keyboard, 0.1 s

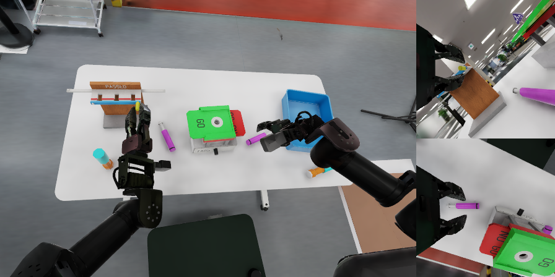R 348 787 370, -20 94 28, -47 -34 81, 47. L -131 662 390, -11 0 99, -71 70 -8, 35. Camera 850, 15 91 40, 99 -16 0

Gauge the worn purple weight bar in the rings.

R> d3 f1 w2 k3 e1 l2
